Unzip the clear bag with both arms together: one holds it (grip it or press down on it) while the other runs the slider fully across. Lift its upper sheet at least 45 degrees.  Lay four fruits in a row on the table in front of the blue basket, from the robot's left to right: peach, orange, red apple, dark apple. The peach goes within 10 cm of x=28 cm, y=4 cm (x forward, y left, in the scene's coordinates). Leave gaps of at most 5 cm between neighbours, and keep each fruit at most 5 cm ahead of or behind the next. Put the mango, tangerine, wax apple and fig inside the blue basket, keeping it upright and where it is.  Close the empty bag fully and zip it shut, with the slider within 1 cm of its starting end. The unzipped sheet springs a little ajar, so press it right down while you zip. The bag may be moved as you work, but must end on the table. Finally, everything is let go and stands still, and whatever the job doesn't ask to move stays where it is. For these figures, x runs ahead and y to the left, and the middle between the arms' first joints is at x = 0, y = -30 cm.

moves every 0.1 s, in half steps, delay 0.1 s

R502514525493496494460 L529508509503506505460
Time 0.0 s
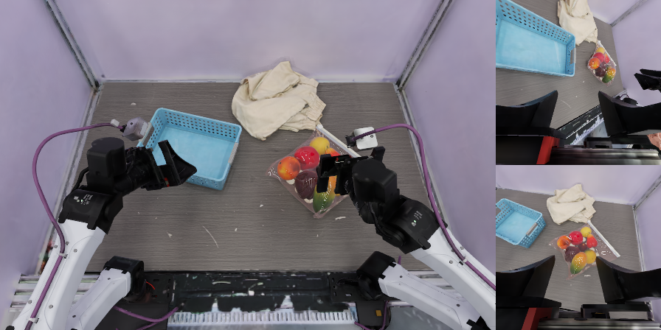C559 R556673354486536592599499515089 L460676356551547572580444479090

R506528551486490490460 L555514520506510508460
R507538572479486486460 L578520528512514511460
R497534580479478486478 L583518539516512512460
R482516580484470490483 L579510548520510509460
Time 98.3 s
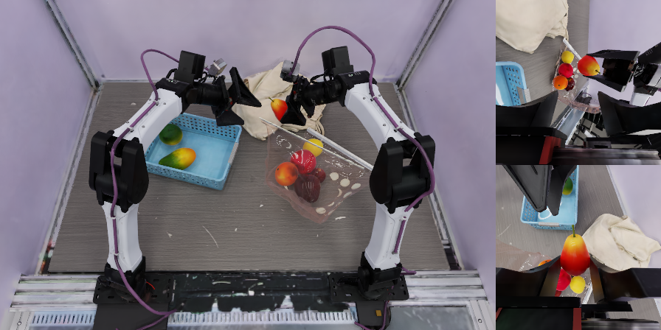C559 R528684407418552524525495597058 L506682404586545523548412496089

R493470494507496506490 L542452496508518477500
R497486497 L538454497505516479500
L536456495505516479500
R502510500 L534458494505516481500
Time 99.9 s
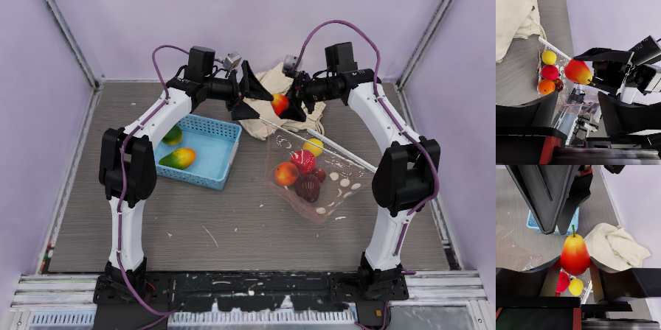C559 R527679406416549524523492597058 L514675404594532515534407488089

R501508502 L498506500
R501508502 L498506500
R500508502 L500506500
R500506502 L498506500
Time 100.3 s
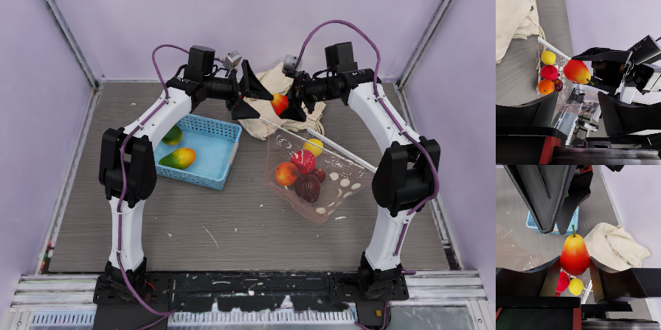C559 R527679407416549524523492597058 L514675403594532515534407488089

R500506500 L498506500
R500506500 L498506500
L500506502
L500504502
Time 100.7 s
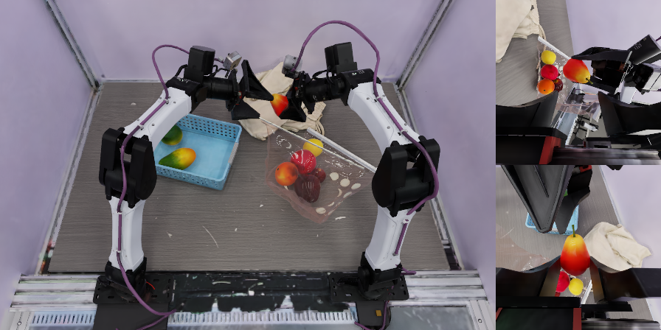C559 R527680407416549524523492597058 L514675403593532515534407489089

L500504502
hold
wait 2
L511504505503494513500
L521506507504490524500
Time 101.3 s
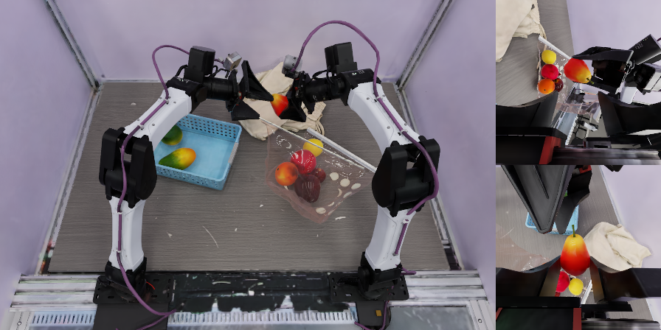C559 R527680407416549524523492597058 L514676403593534515535407489089

L531508510508486535500
L533510508506486541500
L527524509502488533500
L522536512498488524500
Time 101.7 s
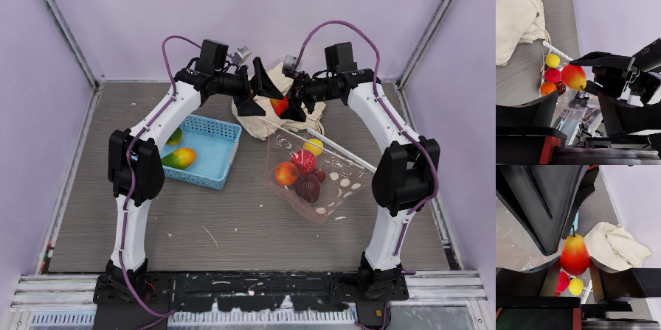C559 R527680407416549524523492597058 L521673405587545521548414484089

L519550513494490515500
L523546516496492509500
L521528514499494506500
L524512512
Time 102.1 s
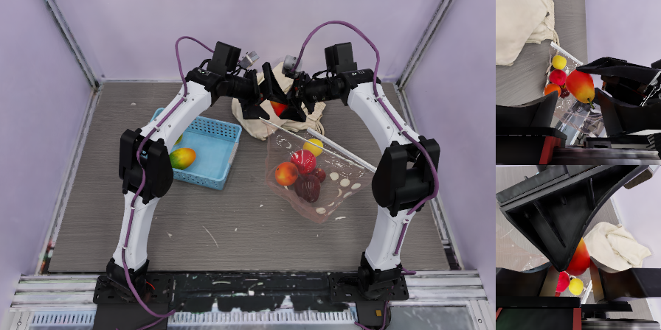C559 R527680407416549524523492597058 L525682406583552521555417488089

L522498512
L519494513
L518498511
L518502511
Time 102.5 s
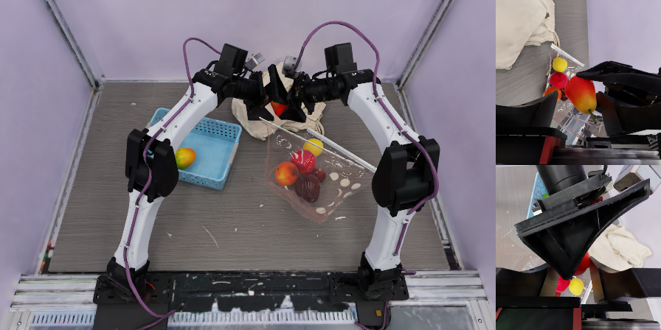C559 R527680407416549524523492597058 L527683407583552522555418487089

L518504511
L520500511
L516498510
L510492509
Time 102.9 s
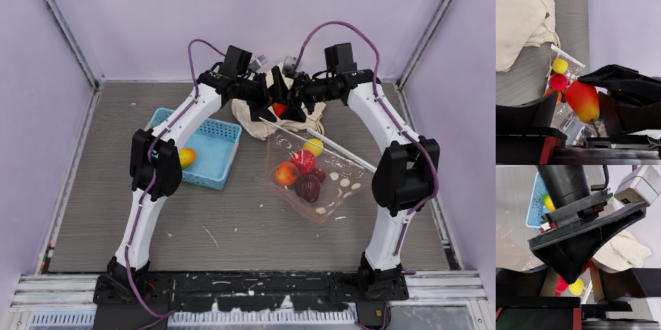C559 R527680407416549524523492597058 L530685407582553521556418487089

L506490508
L504488509
L504488507
L502488507
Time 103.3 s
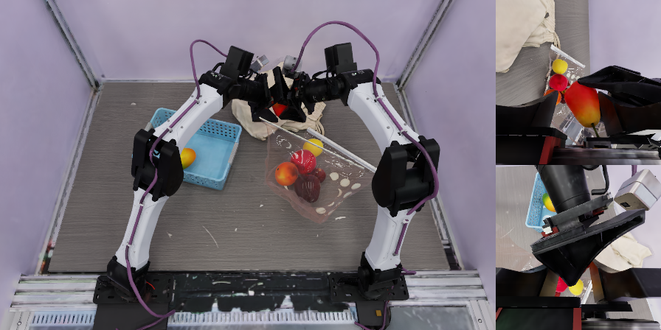C559 R527680407416549524523492597058 L530685407582553522556418488089

L502490507
L503490505
L503492505
L501494502
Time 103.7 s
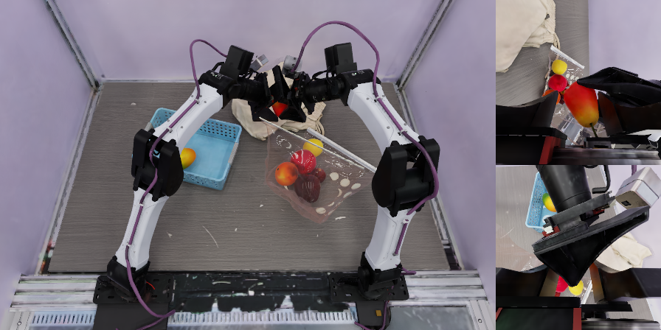C559 R527680407416549524523492597058 L530685408582553523556418489089

L501496502
hold
hold
hold
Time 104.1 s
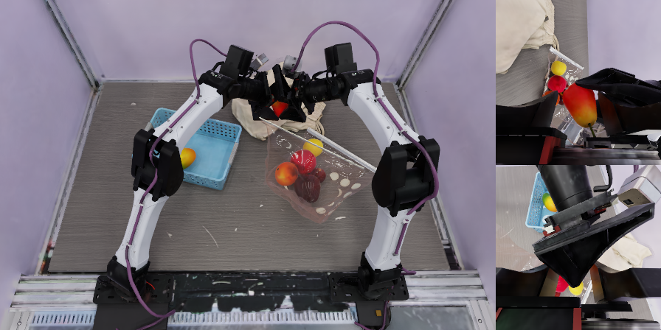C559 R527680407416549524523492597058 L531684408582552523555417489089

L500500498500502500460
L500498498500502500460
L500500498500502500461
L499502498498502500480
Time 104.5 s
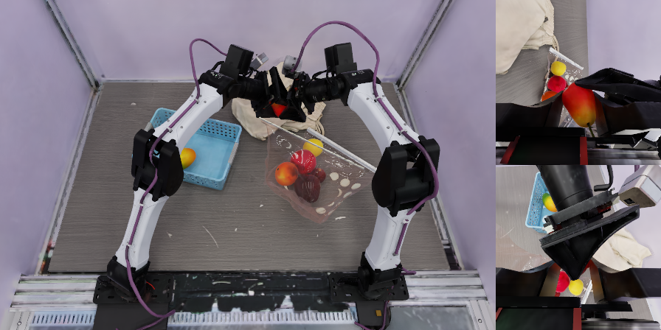C559 R527680407416549524523492597058 L531684408582552524555417488059

L499502498498502500480
L499502498498502500480
hold
hold
hold
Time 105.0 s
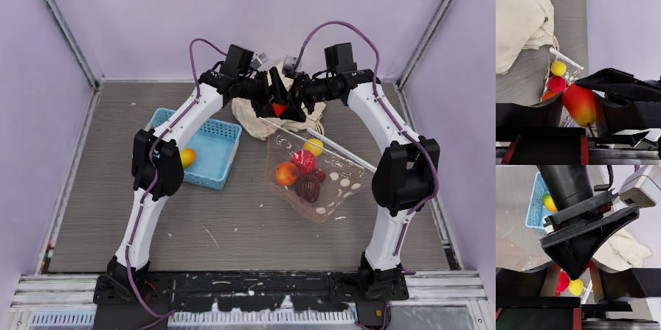C559 R527680407416549524523492597057 L531684408582552523555417488059

hold
R500500500498500500520
R500500500498500500520
R500500500500500500517
hold
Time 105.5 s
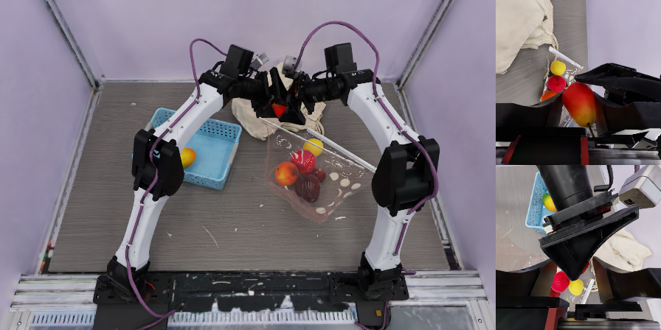C559 R527680407416549524523492597076 L531684408583551522555417488059

hold
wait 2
R525482492
R551468486
R564458481496506501500
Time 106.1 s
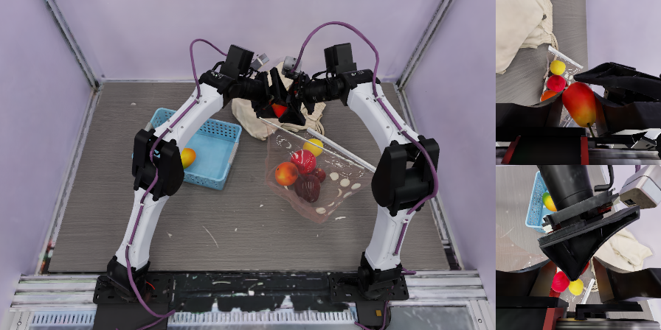C559 R528681406417551523522493597076 L531684408583551522554417488059

R571444480493512502500
R558442483486524505500 L474488496503502503490
R540440479482532506500 L450476487504506507490
R529444482478540507500 L426484484513518515490
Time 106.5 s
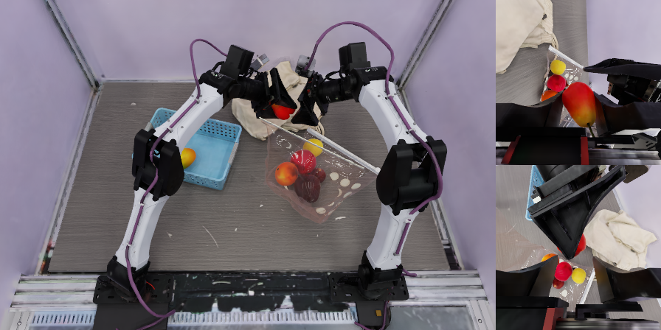C559 R537680405419553525531502595076 L530685407582553521556418488059

R532456487474546506500 L405488483517528523490
R534474494472550505500 L400490481525536525490
R535488498470552505500 L404504478525542525490
R532490504479544503500 L428536474515538522490
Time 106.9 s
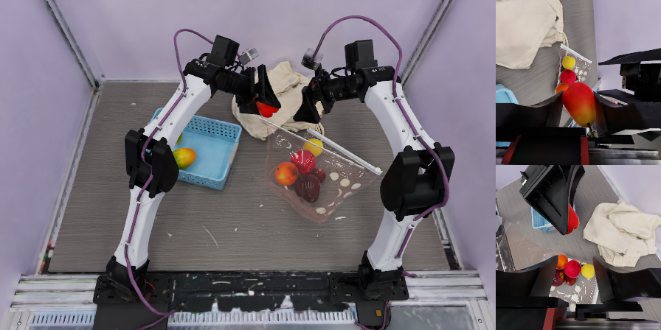C559 R539678403423555531547516587076 L516680408579558519561426471059

R530486505481544503488 L430566468508538527490
R529482507483546504488 L426574467507538529490
R530478505489540503492 L437554472509532523490
R530478505487542503500 L430542476515534524490
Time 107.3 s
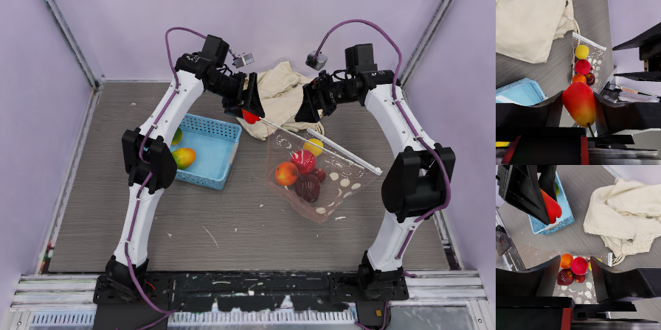C559 R541681402428560536561528574065 L506690405573567509564436458059

R532482506485546502500 L423540479518534525490
R527480507489540501500 L435534480515528522490
R530486505485542502500 L427542478516530527490
R530486503485546502500 L418546473516532529490
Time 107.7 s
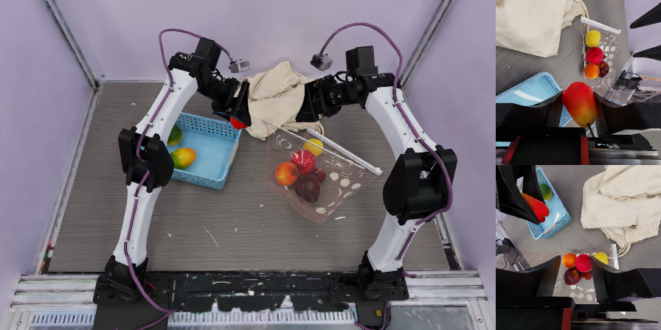C559 R542683402433563539570535562065 L499693404569572506563444445059

R528484503489538501500 L433534473512528526490
R529486501487542503500 L425526469518530525490
R531486501485544502500 L421518468524532527490
R529484501489540501500 L435510470521528522490
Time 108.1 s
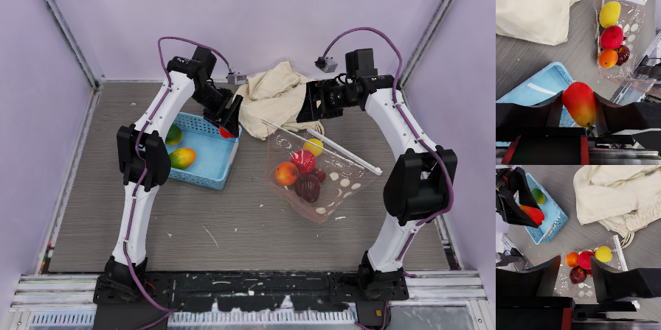C559 R544685401440568542579542544065 L488704400559581498560455434059

R529486499487542501500 L435512478528530521490
R532488498485544501500 L436518484532532522490
R527484498489540501500 L443518480524528520490
R530488495485542501500 L445528482527528523490
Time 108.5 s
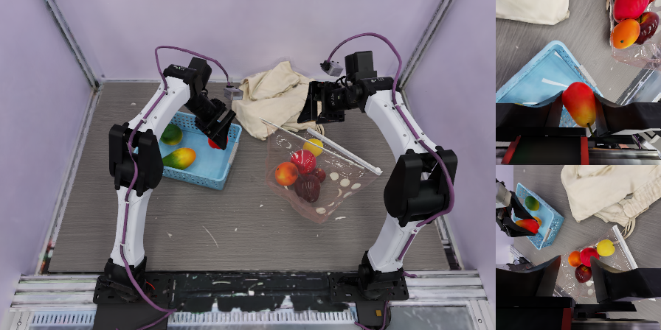C559 R545687401445572544584546529065 L481709396552586497554465423059

R532492489482544500500 L448536485529532524490
R529490491485538501500 L453532482526526521490
R530494487484542500500 L462540486527528523490
R531498483480544499500 L470548495529530524490
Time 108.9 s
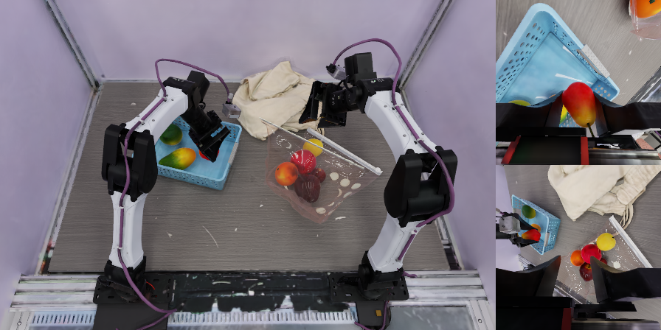C559 R547689400452576544587549510065 L474718393542591497545477414059

R531494485484540500500 L477540494525526523490
R531494483482544500500 L488534499521520515490
R533498482480548499500 L495522505517512508490
R537500476473554500500 L495516505513506505490
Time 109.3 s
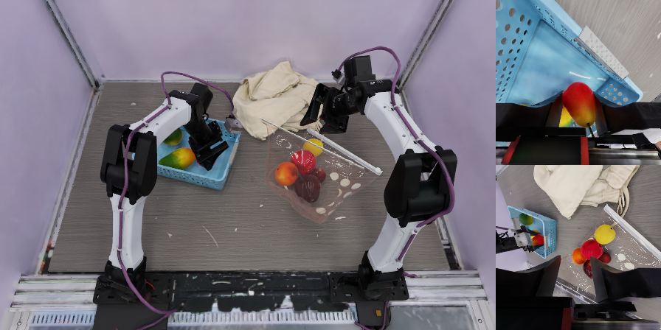C559 R549692398459581542586549490065 L472726392534594500536487408059

R537502474471556499500 L494512500507502504490
R540502473471558499500 L495504497505502503490
R540506471469558499500 L494498492
R543510469469558501500 L493498488
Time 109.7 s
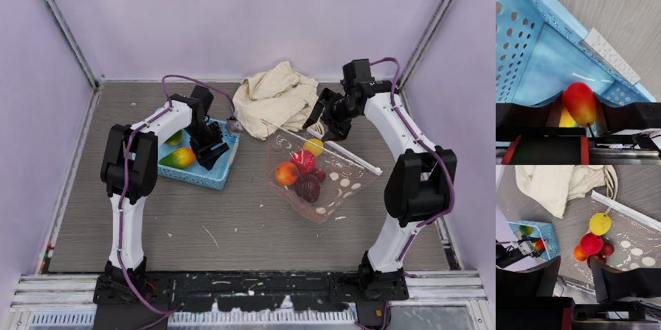C559 R550694395466586537582547467065 L472728393534594503536490407059

R541510467469558501500 L493498486
R541512467467560500500 L493498486
R540512465467560498500 L493498486
R539514466467558498500 L493496488
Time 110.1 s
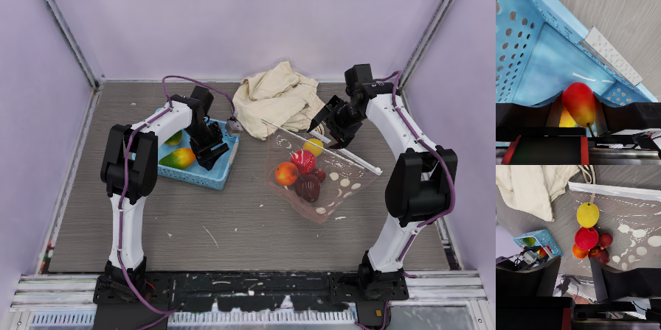C559 R553697391472592529569540439065 L471729393534594502536490407059

R540518465467558498500 L498490493
R540520463466558498500 L500486498
R540522463466558498500 L502488500
R538526464464558497500 L500494498
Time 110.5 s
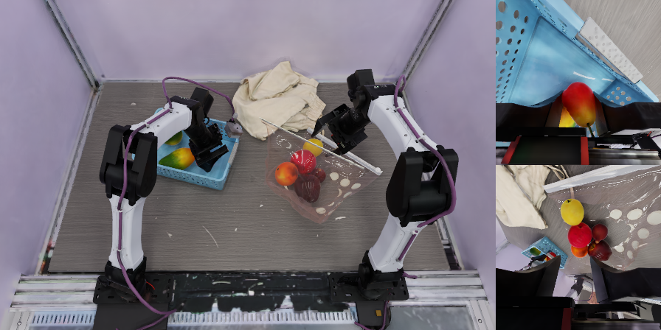C559 R556700387476595520552530420065 L471728392533594503535491407059

R535530465464558497500
R531534466464556497500 L499504498
R528538470464552495500 L499504498
R527536474468546494500 L499504498
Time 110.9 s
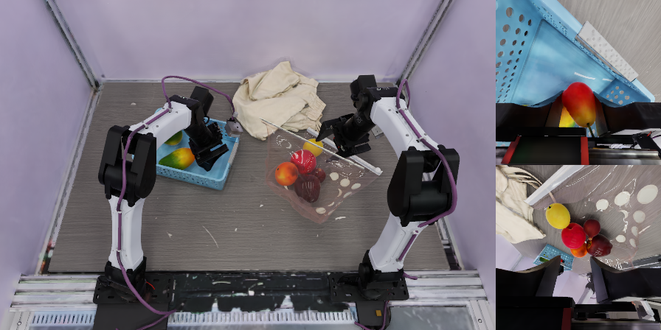C559 R558703384478597512531519407065 L471727392533594504535491407059

R524536479471538493500 L499504498498500500519
R523534481475534494500 L499504498498500500519
R521532483475532492500 L499504498498500500517
R521532481477530492500 L499504498
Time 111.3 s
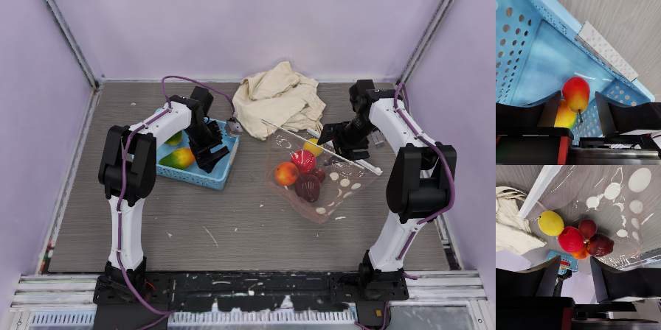C559 R558706384478597507518511402065 L471727392533594504535491407077

R521532481477528492500 L499504498
R521526481482522491500 L499504498
R520520484483516492500 L499504498
R520516484487512493500
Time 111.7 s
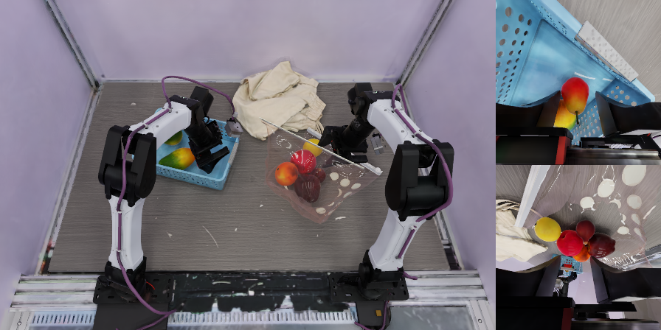C559 R558708384478598503510506401065 L471727392533594504535491407077

R520514484488510491500
R522512485490510491500
R522512485490508491500
R520510486491506494500
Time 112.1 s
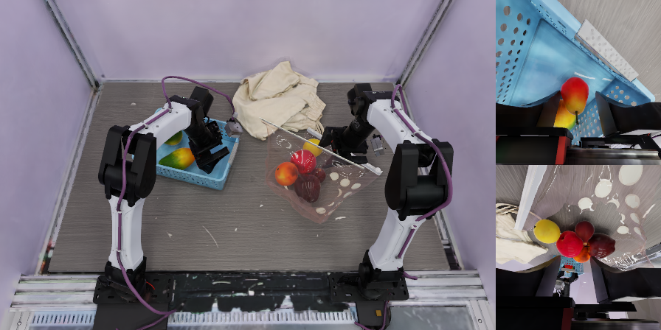C559 R559709383480598502508503400065 L471727392533594503535491407077

R513508489493504494500
R506506491495502497500
R501504496
hold
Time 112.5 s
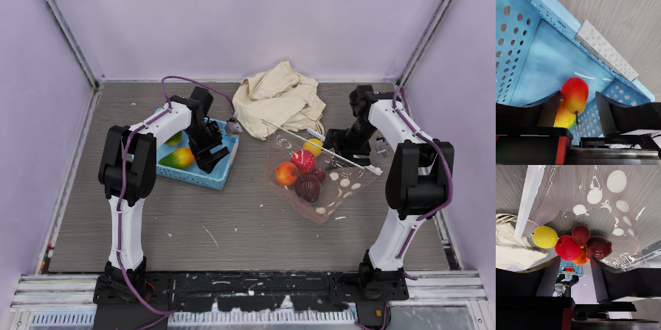C559 R561710382482598499505500400065 L471727392533594503535491407077

hold
hold
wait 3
R498518500506500501500 L504472499
R499540498508500500500 L506442500
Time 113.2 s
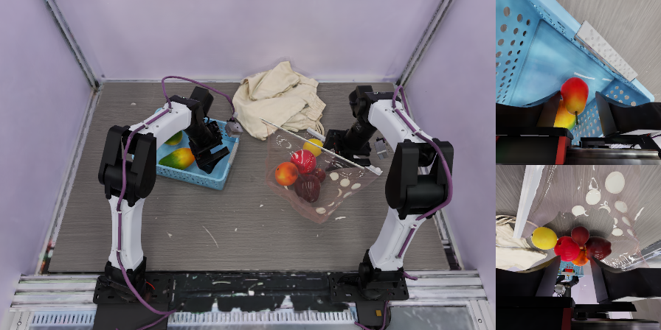C559 R561711382482598498505499400065 L471727392533594503535491407077

R498542500510500500500 L508432502
R495534511514500501500 L510408511
R492524523516500502500 L508400508
R493520521514500501500 L508406502
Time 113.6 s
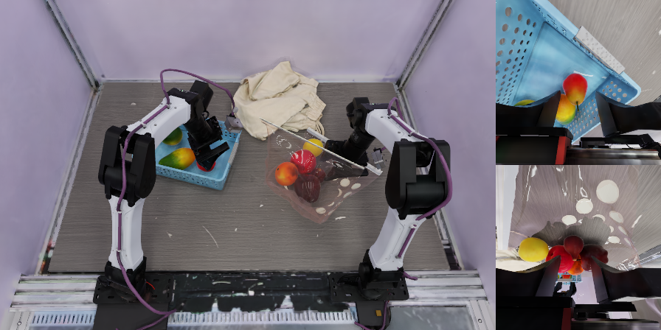C559 R561719379482598497505498400065 L471719392532595501535489407077

R492518517510500500500 L506410500
R492514515508500500500 L505420495
R491514512508500502500 L505424495
R491514510 L507430498
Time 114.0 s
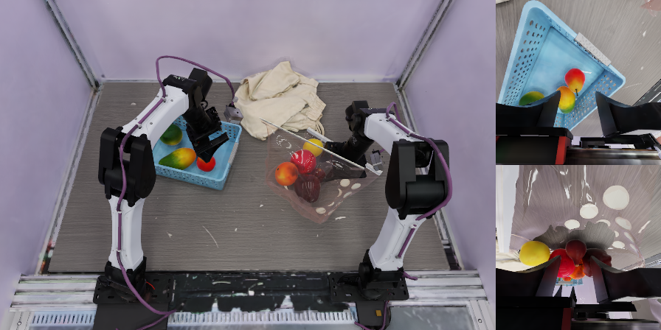C559 R561722379482598499505500400065 L471710393533595502535489407077

R490514508 L507442498
R489510510 L507450498
R490512508504498501500 L507462498
R488514505 L506472500
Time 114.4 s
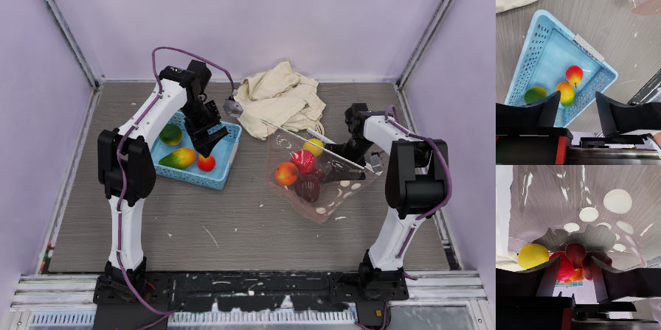C559 R561724379482598499504500400065 L471704392533595502535490407077

R489516503 L508482502
R489516503500498500500 L507482504
R489514503 L509482506
R490510506 L509484506
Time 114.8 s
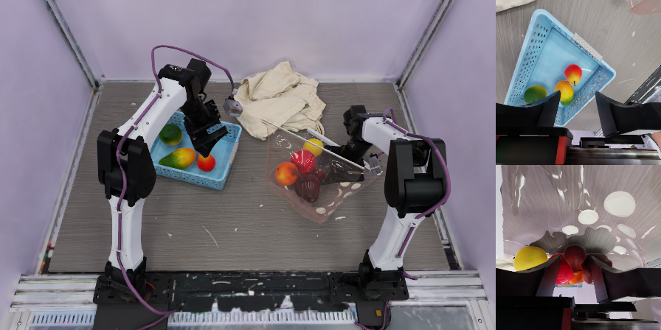C559 R560726378482598498505499400065 L471703392533595501535489407077

R492504508 L505488503
R492500508 L501492502
R492500506 L500496502
R492500506 L500496502
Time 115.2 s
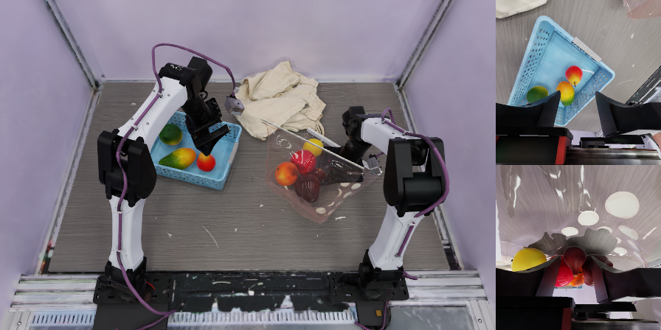C559 R560727378482598498505499400065 L472702392533594502535490407077

R492500506
R495500505
R497500503
hold
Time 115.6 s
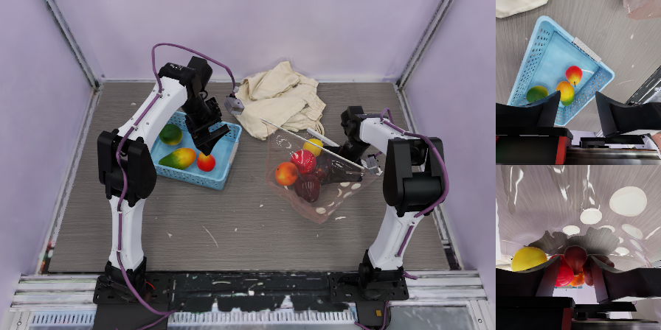C559 R559727379482598499505500400065 L472702392533594502535490407077

hold
hold
hold
hold
R500500500500500500462
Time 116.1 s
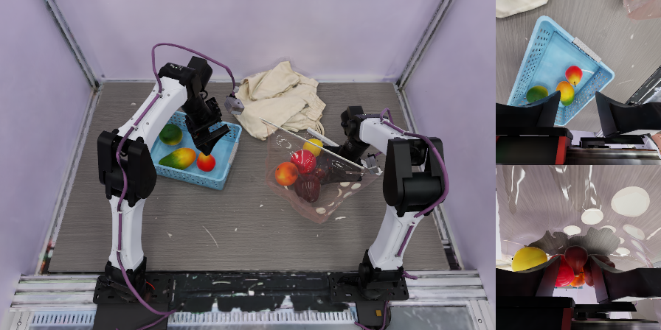C559 R559727379482598499505500400065 L472702392533594502535490407077

R500500500500500500462
R500500500500500500473
R500500500500500500479
R500500500500500500479
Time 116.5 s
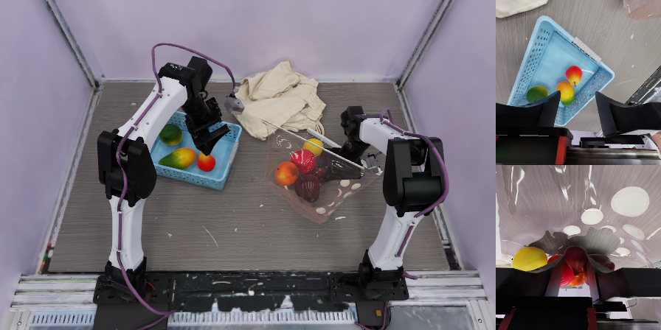C559 R559727379482598499505500400048 L472702392533594502535490407077

R500500500500500500479
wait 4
R502476500 L507470498499498485500
R504452501 L516442496498496468500
R501412504507494512490 L522422493495496453500
R497372512519488523490 L526412486493494445500
R489356518527482531490 L525424482489494446500
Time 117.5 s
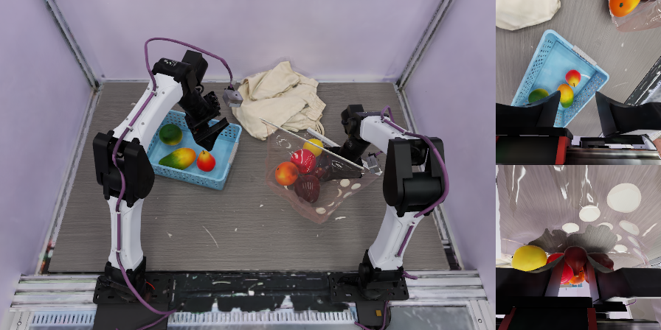C559 R559722379481598498507500400048 L475693393547588505535486407077

R481352518530480536490 L529438476486496449500
R478370515526480535490 L532452477486498455500
R470380513524478535490 L532454479486500455500
R466382512524478537490 L529452482486498455500
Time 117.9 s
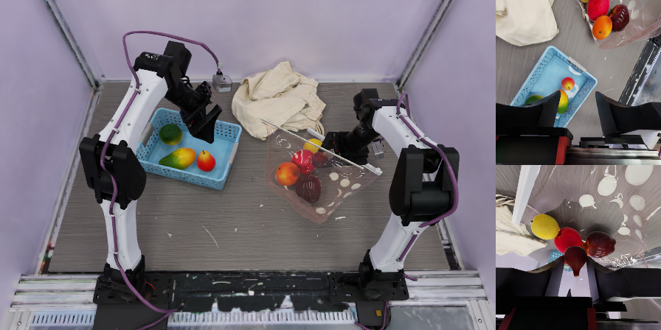C559 R557707382469595507512511401048 L477686392562578504534478409077

R468382515526478535490 L527456484488498456500
R465376518528478536490 L526454486488498456500
R465374518530480538490 L528454486489498454500
R465378516530480536490 L528458488490498456500
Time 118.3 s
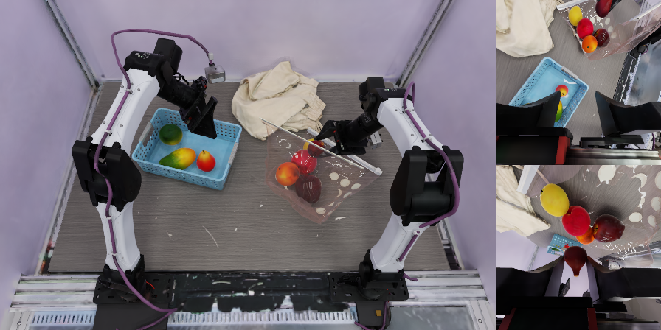C559 R552694385455588512519522404048 L480678390577564503530468410077

R465378516530480538490 L528458488489498454500
R464376514530480538490 L527454490489498454500
R465380516528480538490 L526452494491498454500
R463382516528480538490 L524450496491498454500
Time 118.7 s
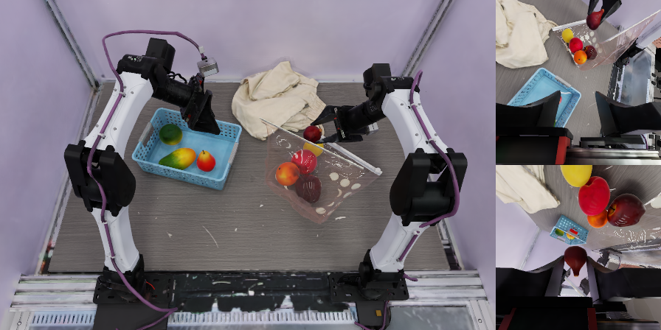C559 R548680388442580518522536409048 L484671388587549503526460412077

R462386513527478540490 L524448494491498452500
R462396513524478537490 L522450495491500454500
R454388511527476542490 L522444495492500449500
R448376512530474545490 L521434497493500445500
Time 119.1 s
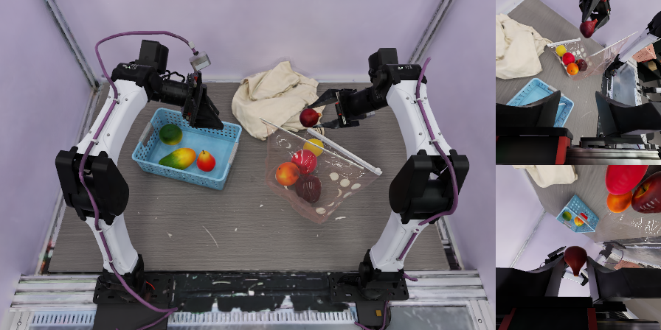C559 R544669390432570521522547415048 L486665387594534504521454414077

R433368504533472549490 L521430497492500440500
R423364495536468552490 L523416499495500437500
R413374485536468554490 L526408504497500435500
R410380482538468555490 L527406498496500431500
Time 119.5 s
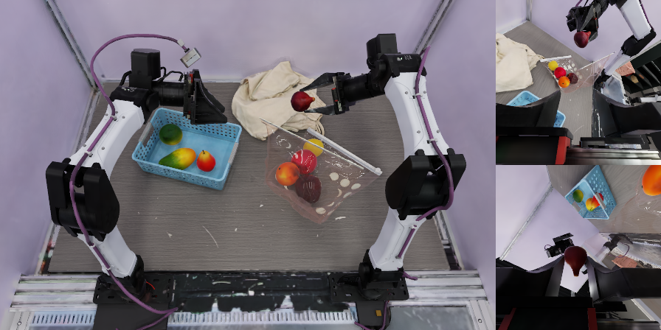C559 R535654391417553520521562425047 L490657387599510507512446417077

R411390476538470553490 L535406490495498431500
R417400467537474548490 L542402481493500428500
R432400460538478545490 L543406478493500428500
R457400465536482536490 L541426477491500436500
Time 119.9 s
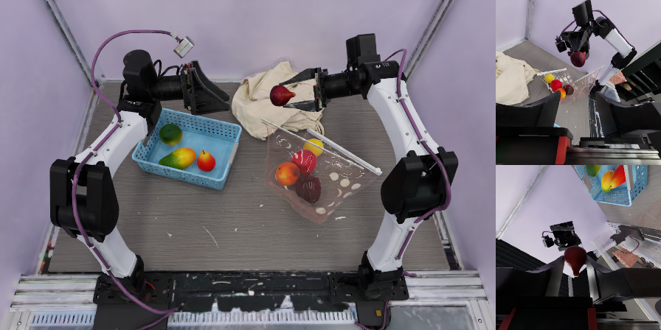C559 R521650390408536515516571431047 L492648388600494508503445416077

R468402471537484534490 L533450482488500448500
R473412475534486529490 L521470489490500458500
R472428472529486526490 L508484500491498471500
R474430471527484523490 L501498513492494482500
